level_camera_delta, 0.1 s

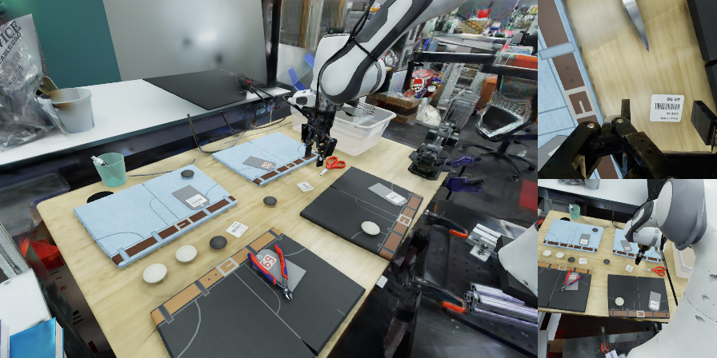R 170 397 713, 0 100 0, 47 -1 -88, 58. Camera 481, 4 56 83, 100 -7 0

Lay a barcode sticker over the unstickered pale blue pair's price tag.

R500499496500502501499
